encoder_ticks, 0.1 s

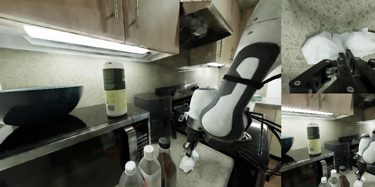R joints -1 11 0 -154 3 175 -3, 451 -14 34, 17 0 -99, 0 100 -1, 10. Camera 258 408 420, 81 -57 -15, -58 -81 -5
2035,2169,2046,295,2079,4035,2014,10

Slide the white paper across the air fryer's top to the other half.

2036,2164,2045,291,2079,4034,2015,0
